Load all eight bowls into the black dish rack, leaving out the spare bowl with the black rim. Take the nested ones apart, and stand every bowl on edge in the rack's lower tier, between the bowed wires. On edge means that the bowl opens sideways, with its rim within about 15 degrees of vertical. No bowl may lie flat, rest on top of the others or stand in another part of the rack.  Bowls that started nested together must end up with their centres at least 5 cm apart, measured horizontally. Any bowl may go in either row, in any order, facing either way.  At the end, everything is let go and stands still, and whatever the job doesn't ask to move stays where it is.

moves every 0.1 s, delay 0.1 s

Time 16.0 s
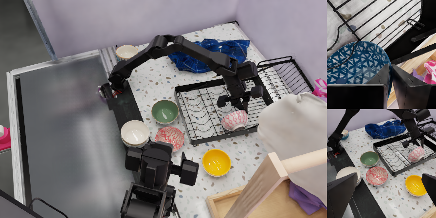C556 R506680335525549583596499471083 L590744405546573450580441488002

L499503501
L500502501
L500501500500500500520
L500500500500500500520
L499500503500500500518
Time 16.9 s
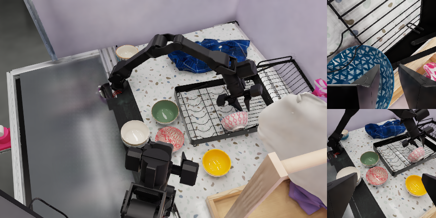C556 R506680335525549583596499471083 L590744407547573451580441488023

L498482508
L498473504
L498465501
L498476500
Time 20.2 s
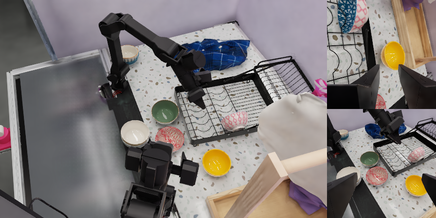C556 R506680335525549583596499471083 L537719395550568447493442419023

L445512506516524479500
L448515509516523479500
L452519512516522479500
L456522513515521479500
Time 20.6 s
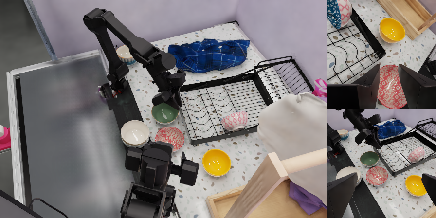C556 R506680335525549583596499471083 L515724399551565444451468419023

L461525514514519480500
L466526513513518481500
L470525512512517482500
L475525512511515483500
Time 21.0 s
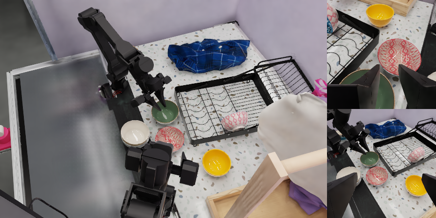C556 R506680335525549583596499471083 L500734405553561440425499434023

L478525511510513485500
L482523510509512486500
L486519508507510488500
L490516506506507491500
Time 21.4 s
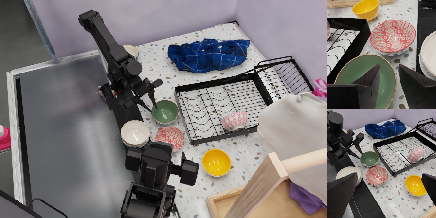C556 R506680335525549583596499471083 L492743410553557438416524450023

L493512504504505494500
L496506502502503496500
L499502501
hold
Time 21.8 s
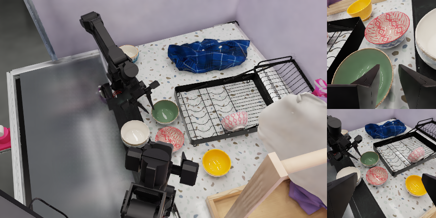C556 R506680335525549583596499471083 L490747411554556437416533457023

hold
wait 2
L502503496
L505503492
L506505490
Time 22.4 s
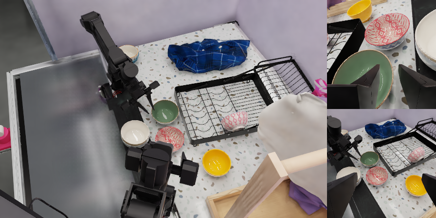C556 R506680335525549583596499471083 L491746410554554436416533457023

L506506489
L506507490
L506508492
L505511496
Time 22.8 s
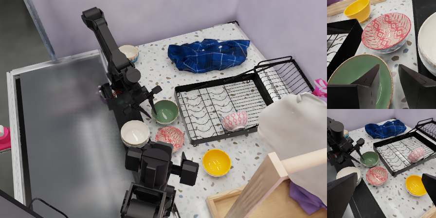C556 R506680335525549583596499471083 L493750406554555436416533457023

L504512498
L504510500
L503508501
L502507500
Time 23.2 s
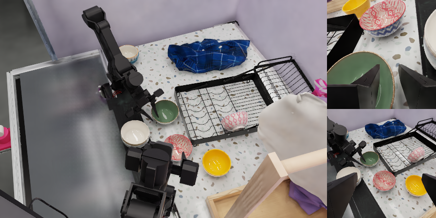C556 R506680335525549583596499471083 L495753406554555437416533457023

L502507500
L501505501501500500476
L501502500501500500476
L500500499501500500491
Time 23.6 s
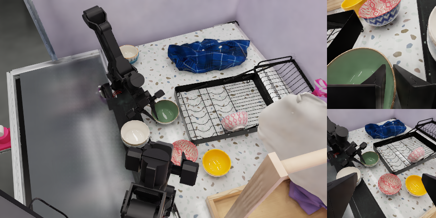C556 R506680335525549583596499471083 L495756406554556437416533457006

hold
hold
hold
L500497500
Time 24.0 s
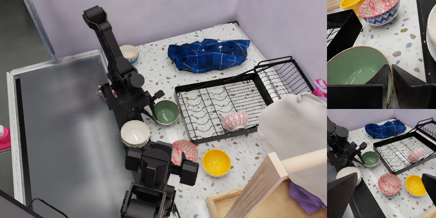C556 R506680335525549583596499471083 L495756406554556437416533457003

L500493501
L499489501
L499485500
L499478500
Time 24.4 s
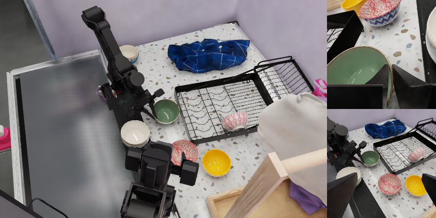C556 R506680335525549583596499471083 L495753407554557438416533458003

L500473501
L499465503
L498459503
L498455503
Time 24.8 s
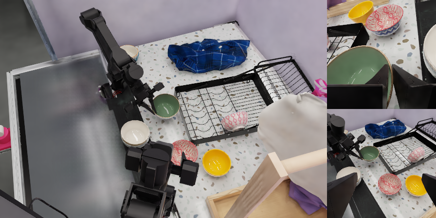C556 R506680335525549583596499471083 L495742407554557438416533458003

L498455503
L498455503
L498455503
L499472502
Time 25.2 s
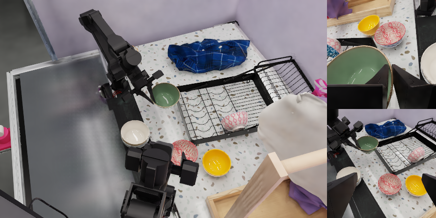C556 R506680335525549583596499471083 L494725408554557438416533458003

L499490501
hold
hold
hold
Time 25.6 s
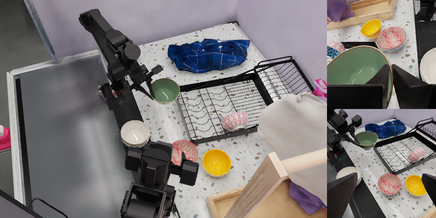C556 R506680335525549583596499471083 L493720408554557437416533458003

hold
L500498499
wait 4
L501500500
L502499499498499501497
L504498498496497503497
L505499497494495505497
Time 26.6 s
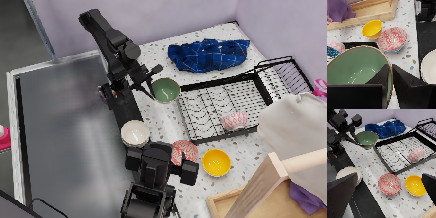C556 R506680335525549583596499471083 L494720408554556437416532456003

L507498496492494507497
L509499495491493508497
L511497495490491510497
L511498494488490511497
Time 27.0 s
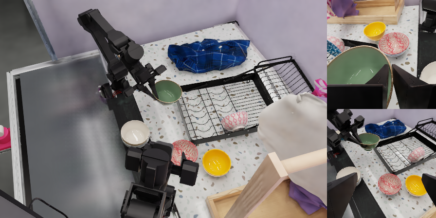C556 R506680335525549583596499471083 L497719406555554437418519445003

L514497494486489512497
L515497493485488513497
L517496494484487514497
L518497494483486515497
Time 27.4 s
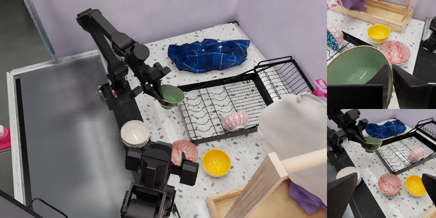C556 R506680335525549583596499471083 L502718403557552436428493431003

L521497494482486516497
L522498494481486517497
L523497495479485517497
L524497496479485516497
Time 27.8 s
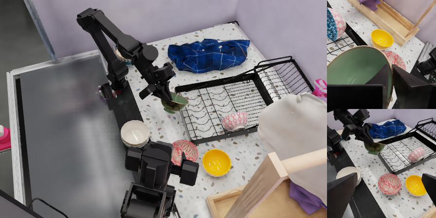C556 R506680335525549583596499471083 L511716401559549436449461423003

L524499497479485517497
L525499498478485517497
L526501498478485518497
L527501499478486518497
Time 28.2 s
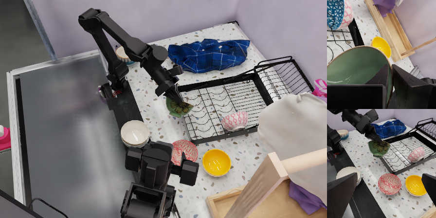C556 R506680335525549583596499471083 L521716399563545436479431431003

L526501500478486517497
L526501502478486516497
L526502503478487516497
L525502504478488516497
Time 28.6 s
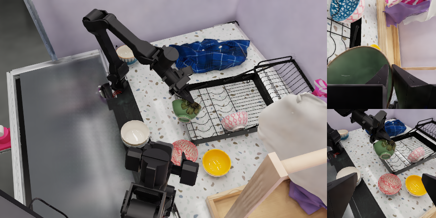C556 R506680335525549583596499471083 L532716399566541437510412453003

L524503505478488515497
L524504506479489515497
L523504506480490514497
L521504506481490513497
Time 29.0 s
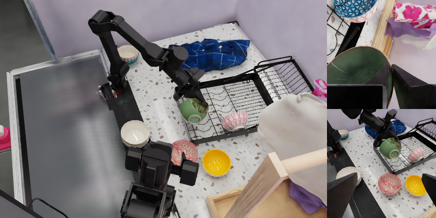C556 R506680335525549583596499471083 L542716401569538438536408484003

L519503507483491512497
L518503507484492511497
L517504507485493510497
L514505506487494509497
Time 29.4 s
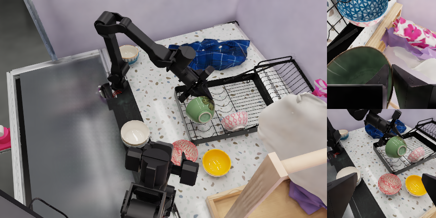C556 R506680335525549583596499471083 L550718404571535439551414510003

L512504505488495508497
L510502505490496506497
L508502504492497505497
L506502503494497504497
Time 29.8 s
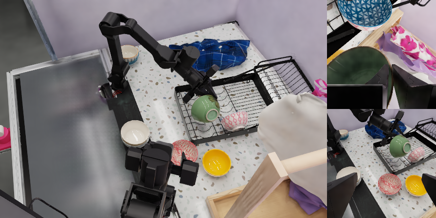C556 R506680335525549583596499471083 L555719406573533440558423527003

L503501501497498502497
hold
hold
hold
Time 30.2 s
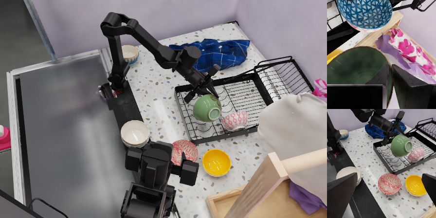C556 R506680335525549583596499471083 L556719407573533440559426532003

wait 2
L501507499
L502511498499499500497
L502516498
L502513498499498501497
L502512499
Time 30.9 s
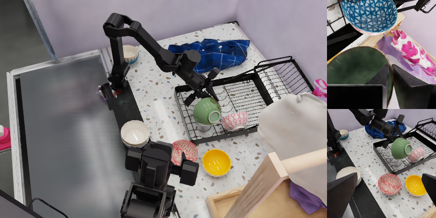C556 R506680335525549583596499471083 L557723406574532441559426532003

L502513499
L502516500499499500497
L501514499
L501513500
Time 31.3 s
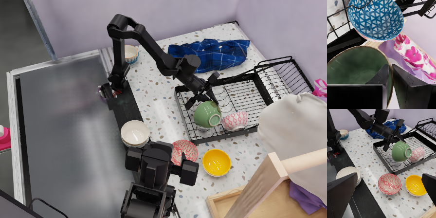C556 R506680335525549583596499471083 L558728405574532441558426534003

L500514499
L500510499
L500511500501500501497
L501513500502500502497
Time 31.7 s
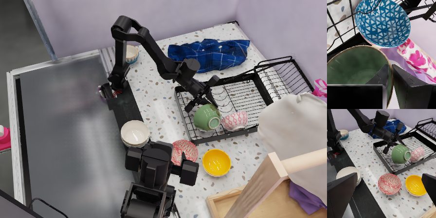C556 R506680335525549583596499471083 L558733405575532442559427534003

L500511500
L501509499501501502497
L501509499502502503497
L502509499501503502497
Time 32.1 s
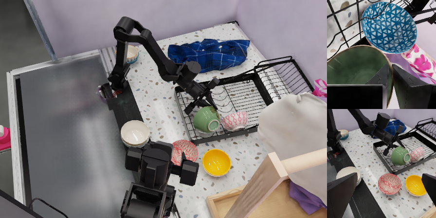C556 R506680335525549583596499471083 L558737405573535442561428533003

L502508499500505502497
L502507498499506502497
L502507497499506501497
L501508501501503502497
